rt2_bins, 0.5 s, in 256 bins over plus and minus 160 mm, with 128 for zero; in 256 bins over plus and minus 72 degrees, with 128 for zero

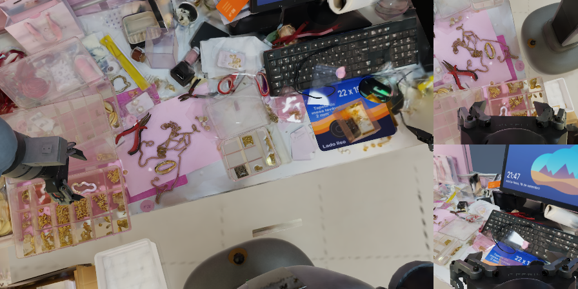R 295 -461 255, 76 29 -58, 36 -93 1, 103. L 433 271 214, -8 -18 -98, -94 34 1, 81. Camera 187 58 1074, 24 -9 -97, -37 -93 0

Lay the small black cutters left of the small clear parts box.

0 128 128 128 128 128 128 0 128 184 176 120 131 128 1
